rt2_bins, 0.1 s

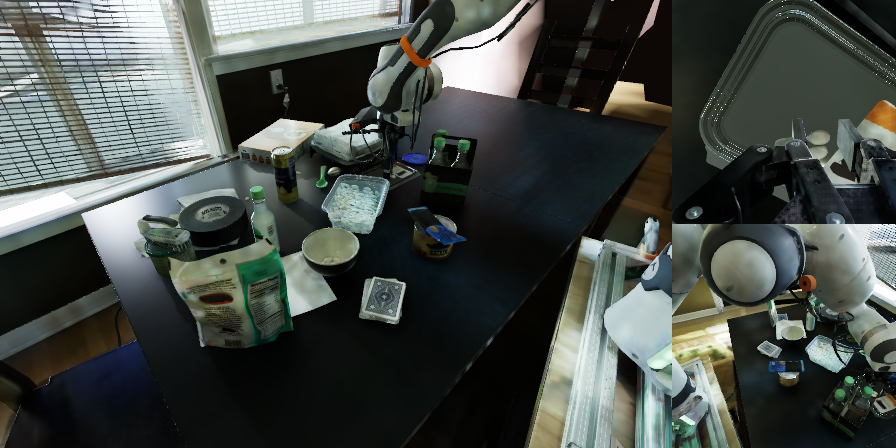R 621 -289 16, 0 0 -100, 33 -95 0, 30. Camera 192 502 480, 51 -63 -59, -79 -61 -4

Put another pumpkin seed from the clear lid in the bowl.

0 129 128 128 128 128 128 166
